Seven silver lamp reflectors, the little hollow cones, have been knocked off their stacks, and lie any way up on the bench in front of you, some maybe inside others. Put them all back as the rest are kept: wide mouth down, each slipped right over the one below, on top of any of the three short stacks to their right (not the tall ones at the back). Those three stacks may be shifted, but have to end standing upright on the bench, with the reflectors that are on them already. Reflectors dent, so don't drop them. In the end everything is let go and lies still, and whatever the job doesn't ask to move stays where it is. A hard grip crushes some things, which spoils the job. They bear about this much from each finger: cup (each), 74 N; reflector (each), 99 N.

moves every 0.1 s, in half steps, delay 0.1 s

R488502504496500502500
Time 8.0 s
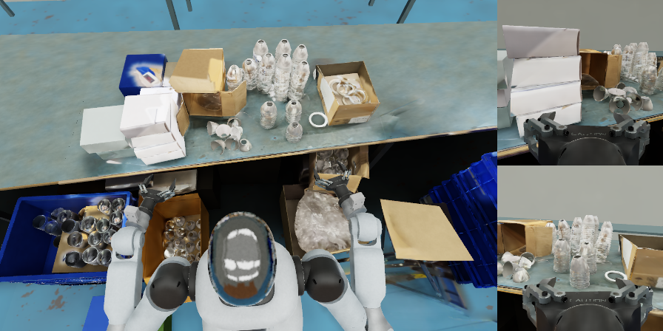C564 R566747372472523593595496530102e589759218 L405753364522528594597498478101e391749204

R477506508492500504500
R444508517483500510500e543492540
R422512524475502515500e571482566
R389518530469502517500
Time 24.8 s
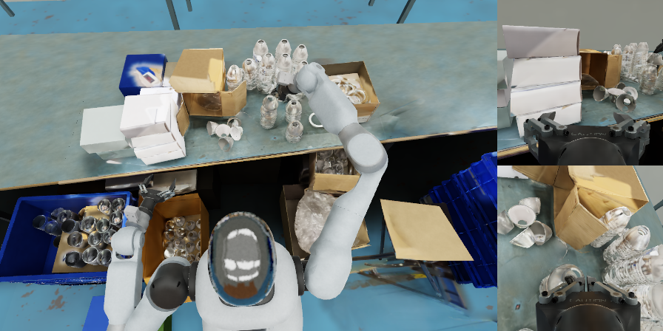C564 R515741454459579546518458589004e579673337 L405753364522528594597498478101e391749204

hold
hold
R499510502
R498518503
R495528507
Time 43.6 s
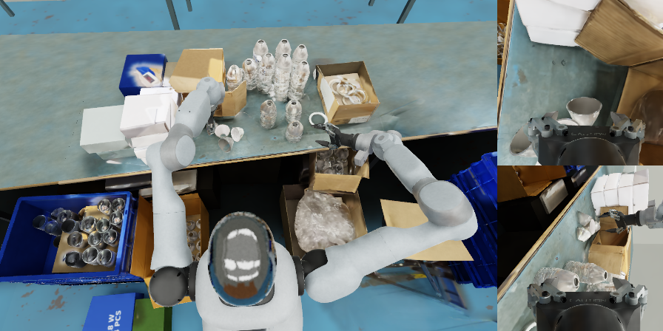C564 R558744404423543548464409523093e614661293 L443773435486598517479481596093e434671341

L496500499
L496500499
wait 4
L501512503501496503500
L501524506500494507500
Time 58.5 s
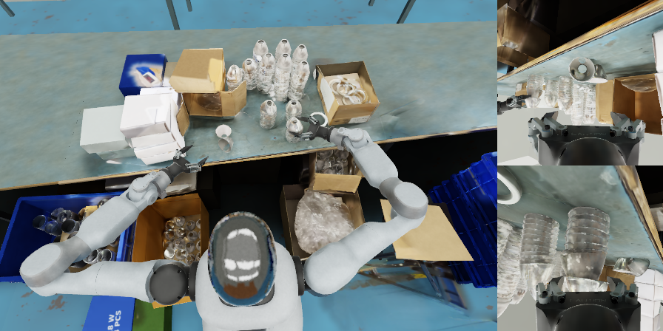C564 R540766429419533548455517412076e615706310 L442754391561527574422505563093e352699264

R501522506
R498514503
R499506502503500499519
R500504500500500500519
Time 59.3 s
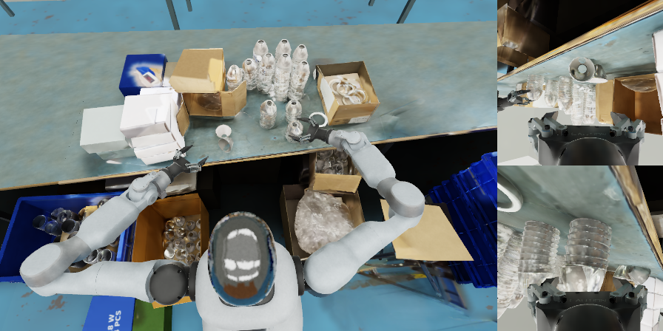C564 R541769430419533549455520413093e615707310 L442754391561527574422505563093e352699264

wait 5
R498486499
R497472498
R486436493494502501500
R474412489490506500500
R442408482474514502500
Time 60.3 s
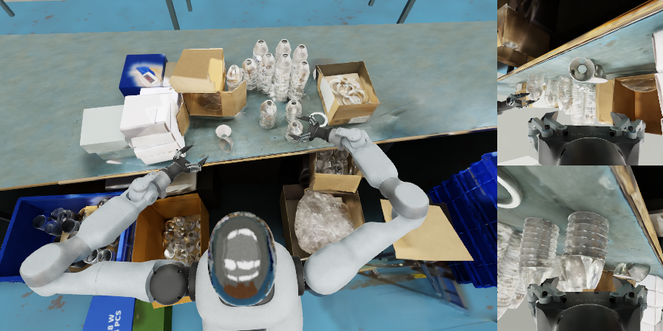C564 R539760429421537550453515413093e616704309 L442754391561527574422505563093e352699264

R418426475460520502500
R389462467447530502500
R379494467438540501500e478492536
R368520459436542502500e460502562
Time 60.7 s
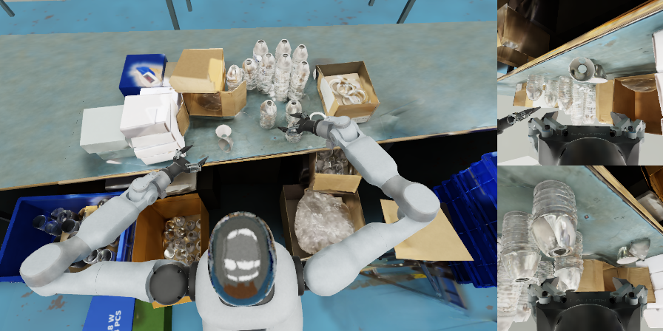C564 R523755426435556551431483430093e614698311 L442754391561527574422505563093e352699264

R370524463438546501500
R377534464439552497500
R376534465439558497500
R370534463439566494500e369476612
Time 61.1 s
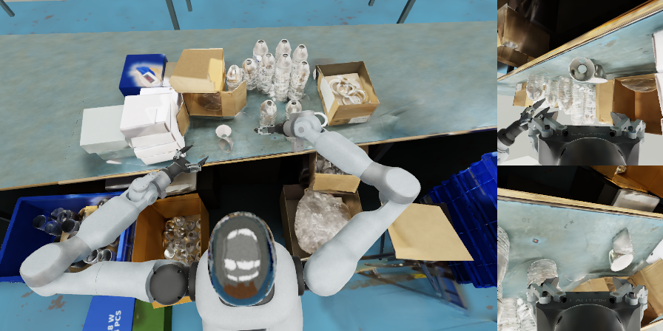C564 R500761420452576544413461471093e599697327 L442754391561527574422505563093e352699264

R370534466440572492500e344480609
R373532468446572490500e329492596
R384528478456570489500
R407526487465564491500
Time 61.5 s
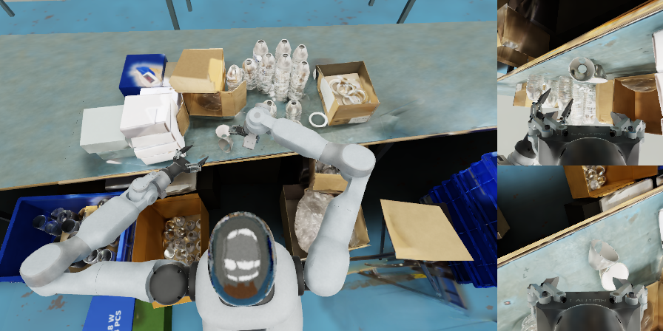C564 R476768413477593529412468534093e570695344 L442754391561527574422505563093e352699264

R419524490472554491500
R450514499483538493500
R467508499491524496500e433480505
R491502503496514499500e473480501
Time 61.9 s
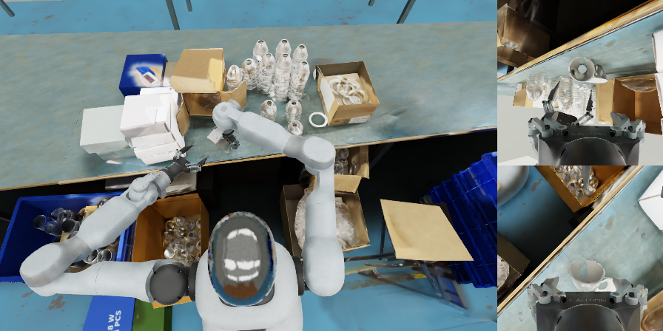C564 R463773409489598519424480561093e548695350 L442754391561527574422505563093e352699264

R500496510
R503496507
R501498503
hold
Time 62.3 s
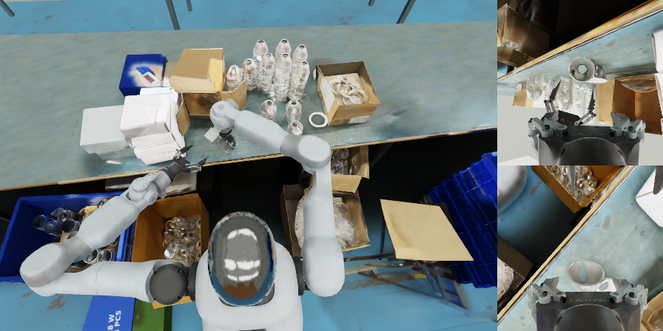C564 R463772411490598519425480563093e545694350 L442754391561527574422505563093e352699264

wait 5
R499510502
R498522506
R496542509
R495556511
R494558508e480516501
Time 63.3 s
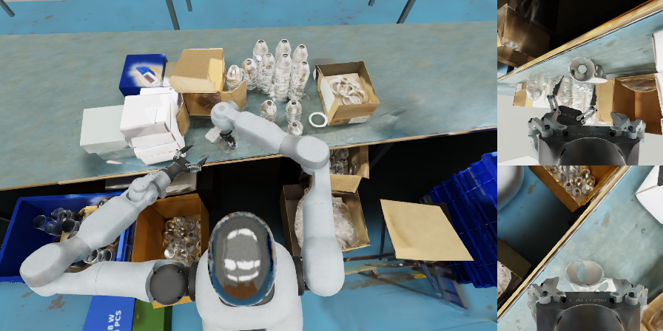C564 R462779412489597520425479563093e544696350 L442754391561527574422505563093e352699264

R497552508e480512501
R500536507
R498524503
R497512501498500499465
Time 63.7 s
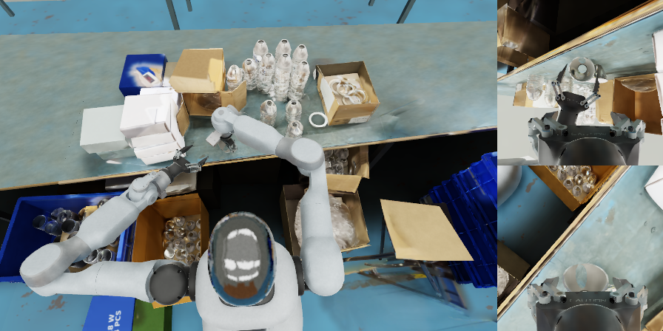C564 R462786414489598519425479563093e542699350 L442754391561527574422505563093e352699264

R498506499498498499465
R498504499500498500473
R501504498500500500485
R501504498500500500485
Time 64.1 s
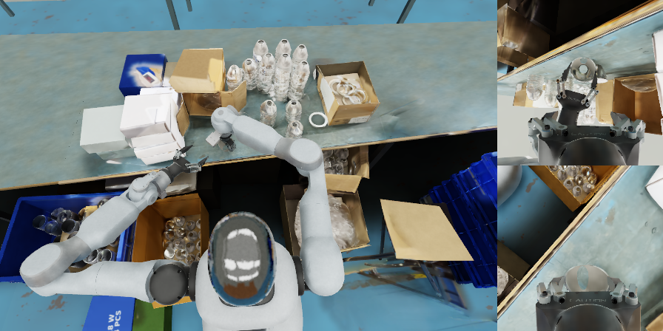C564 R461786414489598519425479563074e541699350 L442754391561527574422505563093e352699264

R501504498498500499485
R501504498
hold
hold
hold
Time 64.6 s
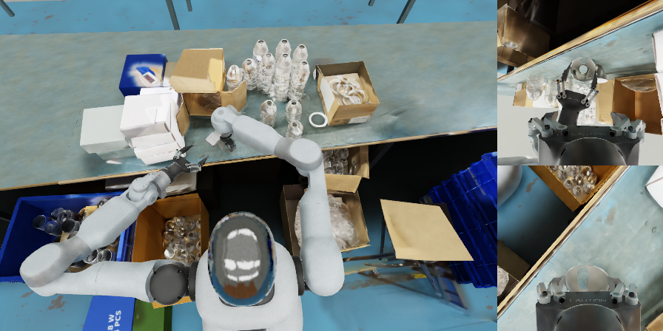C564 R461786414490598519425480563074e542699350 L442754391561527574422505563093e352699264

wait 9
R500490493
R501478488
R510438482506494502490
R517400485514490505490
R538382495525480510490
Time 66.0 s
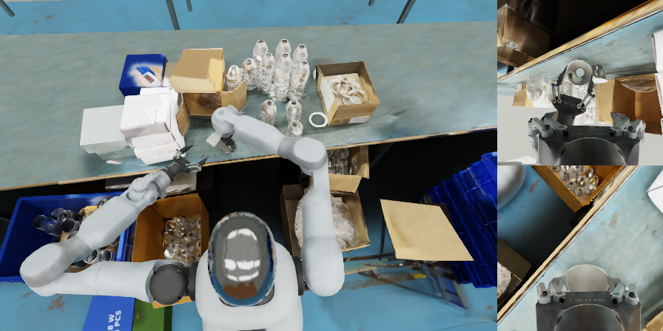C564 R464777411488597522424477560074e550694349 L442754391561527574422505563093e352699264

R549384500534470511490
R569392509545464512490
R572396511551458514490
R582410511554458510490
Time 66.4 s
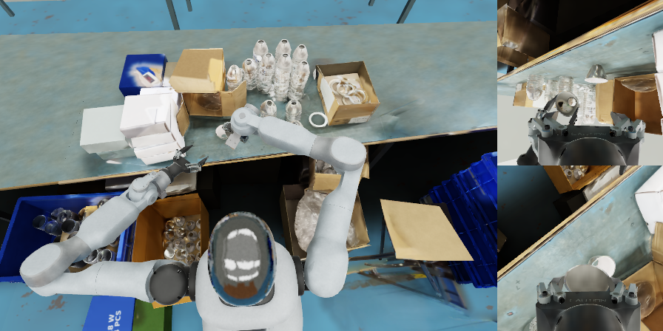C564 R477756415472585545415456530074e576686340 L442754391561527574422505563093e352699264

R584418512556460507490
R579434509557462505490
R582444511558466504490e618540399
R582464511559470502490e601554400
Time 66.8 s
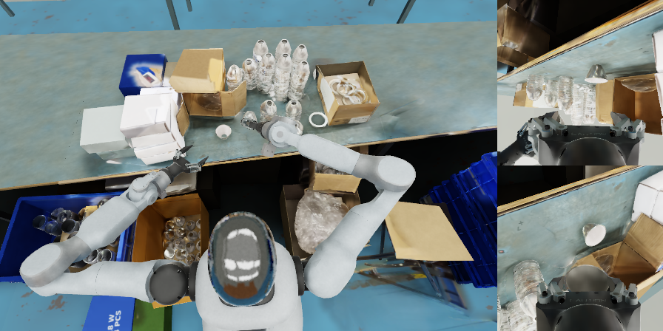C564 R495741420454559567415450485074e603688323 L442754391561527574422505563093e352699264

R584480512559474502490
R586498513560476500490
R589510515560480500490
R593530520560484500490
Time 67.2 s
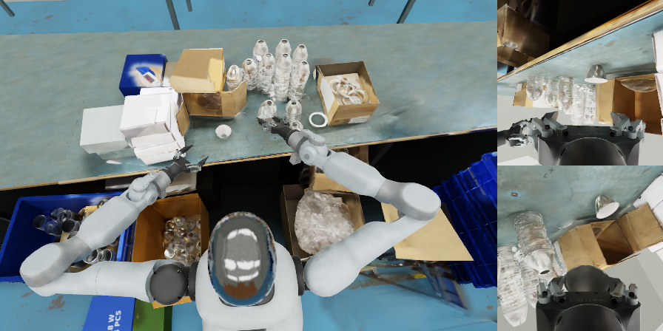C564 R511738423439524576422465449074e617699306 L442754391561527574422505563093e352699264

R597538525563488500490
R600554528564494498490e497568501
R602562529564496498490e482586519
R588562527554500499490
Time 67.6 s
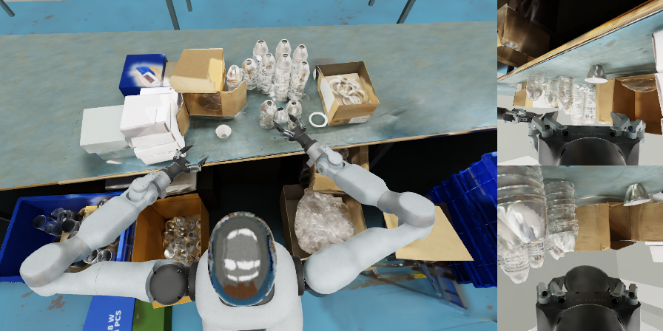C564 R528745426433486572428494431074e618713302 L442754391561527574422505563093e352699264

R580556529546504500490
R565532523532506503490
R561526518525506503490e449650458
R551522514512508504490e466586472
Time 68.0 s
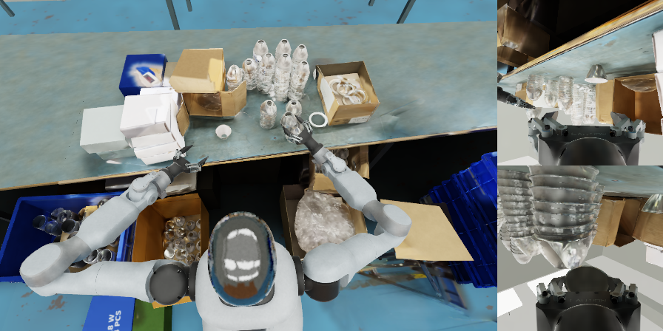C564 R536752428431470566429512431074e612736300 L442754391561527574422505563093e352699264

R530504513502506504490
R508490506
R502490504
R502490504
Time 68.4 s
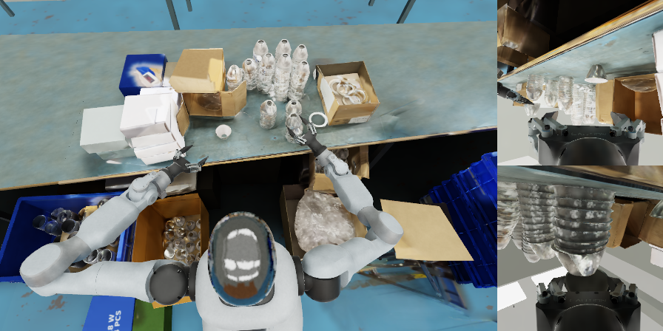C564 R540754429433469568427511433074e609744297 L442754391561527574422505563093e352699264

R502490504
R502492504
R502496501
hold
hold
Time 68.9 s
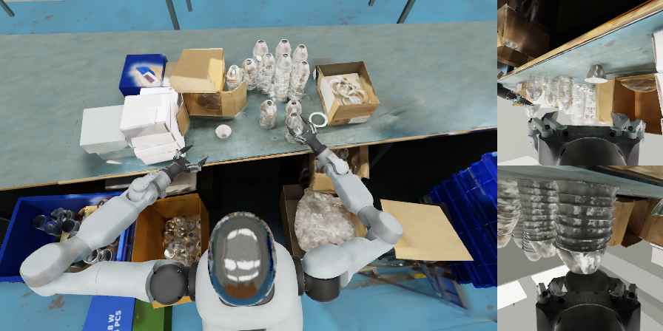C564 R540753430433468568427511433074e609745297 L442754391561527574422505563093e352699264

hold
R503512502
R505524503
R507538505
R508548506e467550494
R509548504e466548493
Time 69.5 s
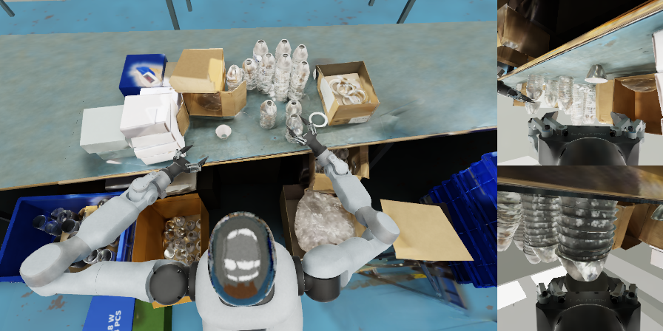C564 R540759430433468567427512432074e606749298 L442754391561527574422505563093e352699264

R513540506
R509528504
R506518502e478528492
R503508499500502500520e482524490
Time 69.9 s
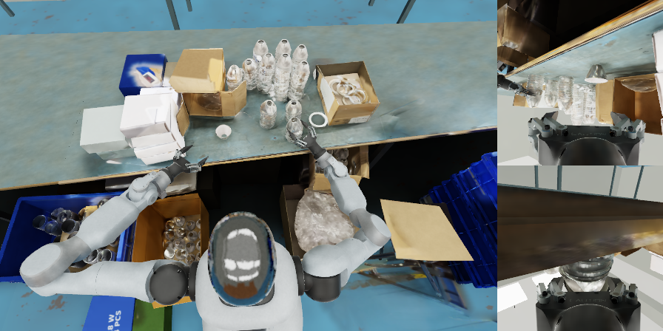C564 R542764431433468567427512433074e601754297 L442754391561527574422505563093e352699264

R503504499499502502520
R498504499500500500517
R498502499500500500506
hold
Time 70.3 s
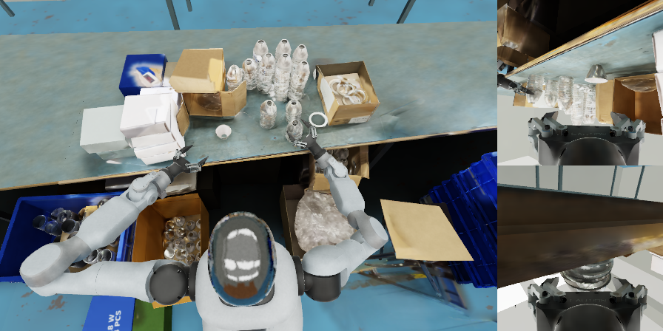C564 R542765431434468568426512433093e600756296 L442754391561527574422505563093e352699264

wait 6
R497486498
R497472498
R488438492
R481414489498500499500e522494469
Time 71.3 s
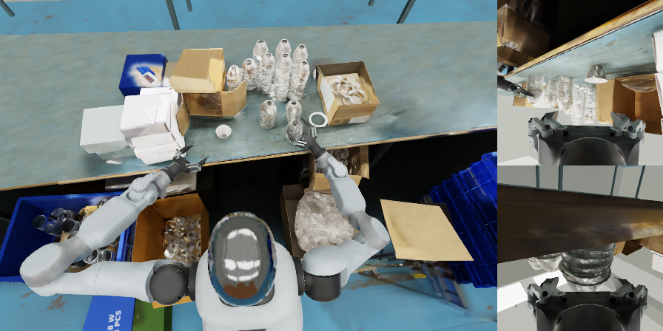C564 R542760431434469569426511434093e602755294 L442754391561527574422505563093e352699264

R452400481496500495500e523492463
R434400479492502494500
R405438476485502490500
R386474475482502487500
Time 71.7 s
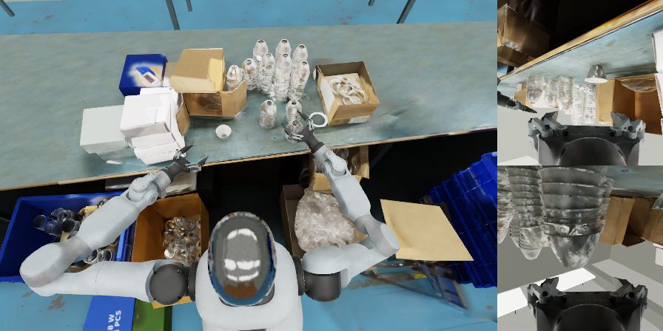C564 R531744429436478573424510436093e606753290 L442754391561527574422505563093e352699264

R372518475479502488500
R376538480479502488500
R375554484477502487500
R378554486476504486500
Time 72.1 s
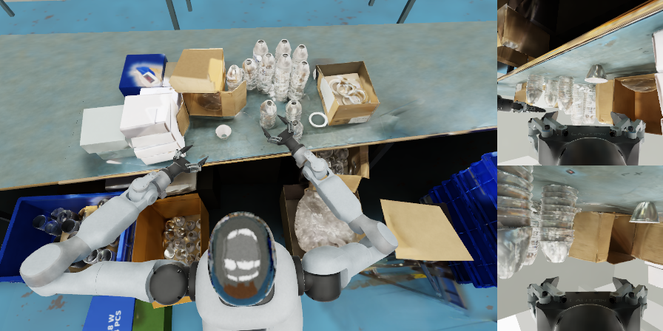C564 R507753426437498578422507437093e603755293 L442754391561527574422505563093e352699264

R379552485477506487500
R379552485477504487500
R380556487477504487500
R385554491477506487500
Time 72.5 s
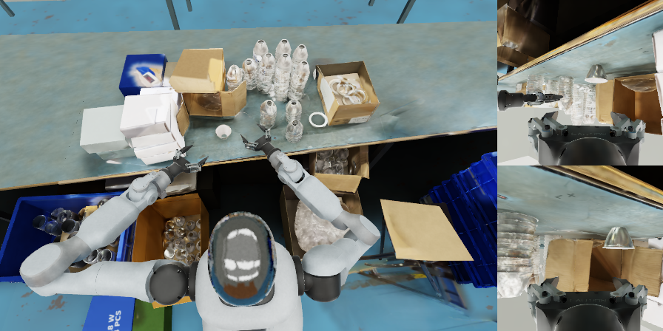C564 R484765424442518579420504440093e591761301 L442754391561527574422505563093e352699264

R398548490479504488500
R415542492482504490500
R447528500490504493500
R462520498492502497500
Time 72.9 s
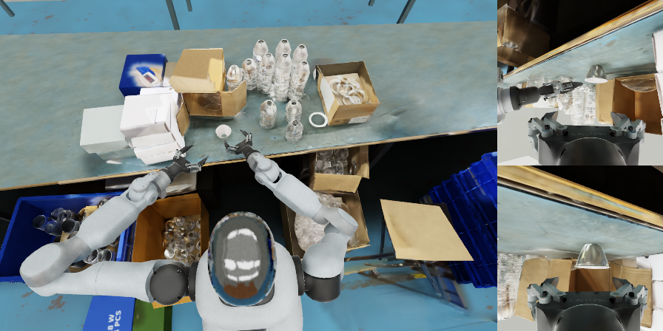C564 R466773422446531578418503442093e578766308 L442754391561527574422505563093e352699264

R489512502
R496504502e500492510
Re507490507
R502500504
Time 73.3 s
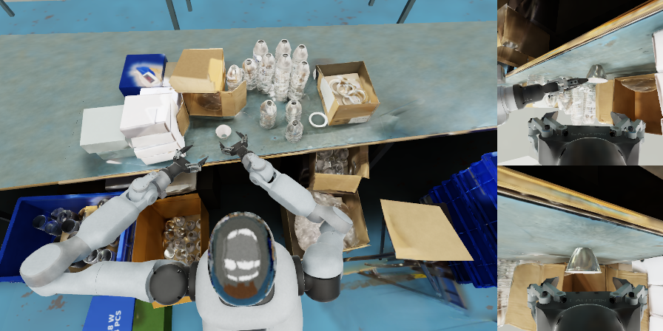C564 R465775422447533578418502443093e575766310 L442754391561527574422505563093e352699264

hold
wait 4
R494506508
R489510519
R477516533
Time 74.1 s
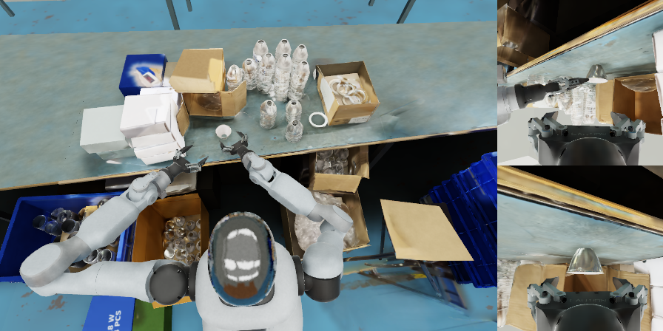C564 R464776424447533578418502443093e573766312 L442754391561527574422505563093e352699264

R472518541
R473520542
R475518539e474484531
R482514529e485484526
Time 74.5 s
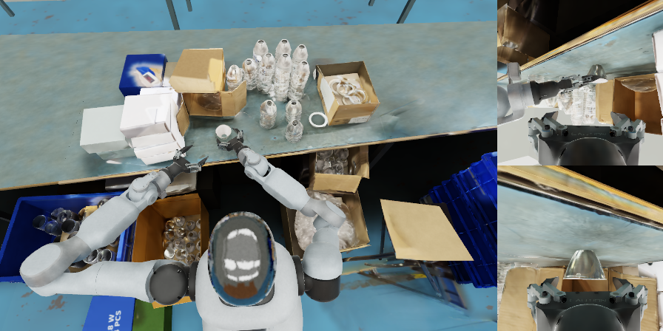C564 R459779432447533578418502443093e568765316 L442754391561527574422505563093e352699264

R489508519
R494504508499500502465
R496502502499500502465
R497500501500500500473
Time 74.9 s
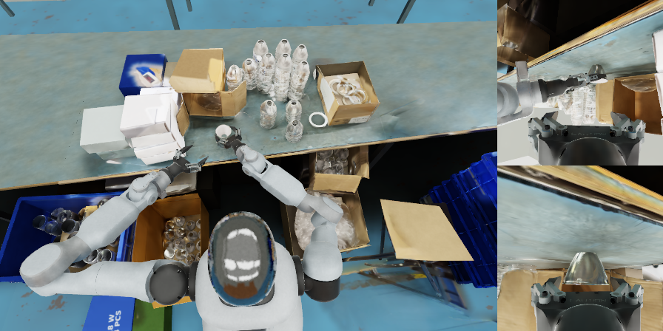C564 R457780434447533578418502443072e566763319 L442754391561527574422505563093e352699264

R498500499500500500486
R498498499500500500486
R498498499500500500486
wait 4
R502488497
R505476493
R524446483496502509490
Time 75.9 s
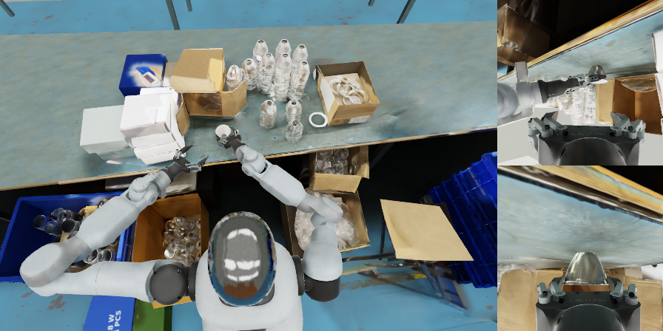C564 R457779433447534578418502443072e568763318 L442754391561527574422505563093e352699264

R544422475494504520490
R573420475484508540490
R590436475476510556490e564514440
R615454482467514569490e566520422
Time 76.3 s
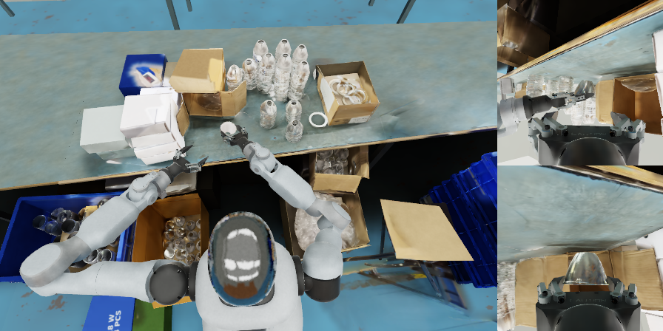C564 R470765428442528577419473449072e575765310 L442754391561527574422505563093e352699264

R624462486463514579490
R626470490458512582490
R627476493455508583490
R620476495453506582490
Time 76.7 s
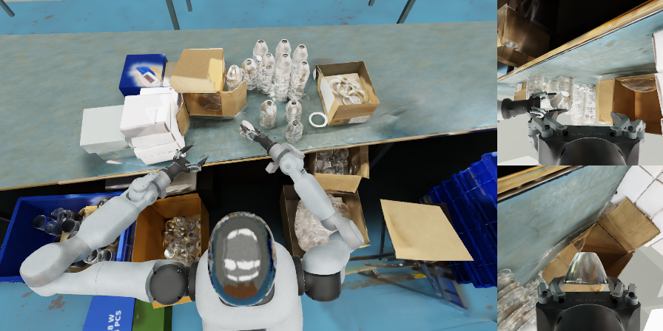C564 R492757425434514574450419471072e583770295 L442754391561527574422505563093e352699264

R618486499450504580490
R608490502449500577490
R605494507449498577490e525492478
R595498510448494576490e532482493
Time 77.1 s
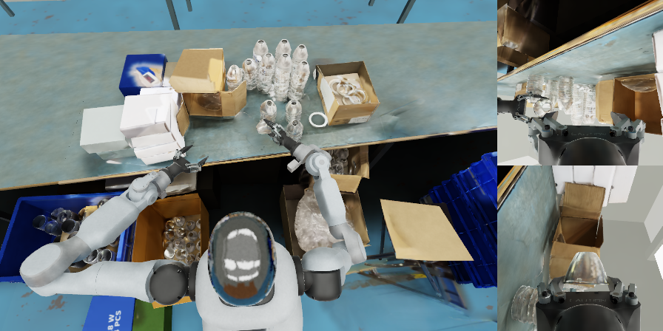C564 R512752424428499569507400505072e586772287 L442754391561527574422505563093e352699264

R591506512444490573490
R580504514443486572490
R578504517444484571490
R571506520442480569490
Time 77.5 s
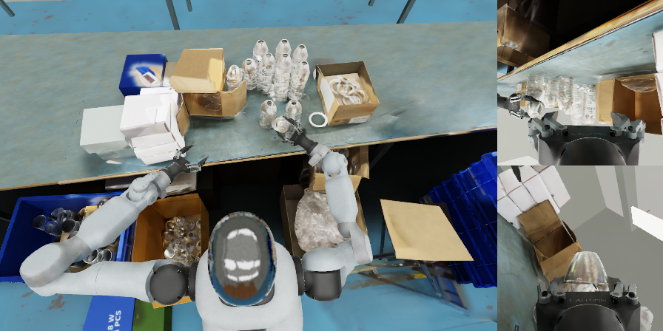C564 R527751424424485563552428546072e589769289 L442754391561527574422505563093e352699264

R567510522441478568490
R556510521449478557490
R545510519455480547490
R530506516470486530490
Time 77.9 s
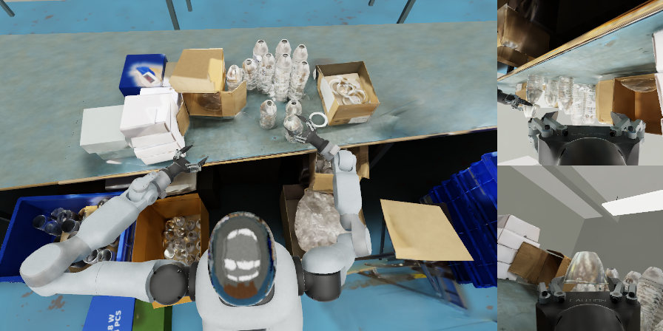C564 R537752427422475557562477575072e588767295 L442754391561527574422505563093e352699264

R521504512482492519490
R510502507492498509490
R505504503
R503502502
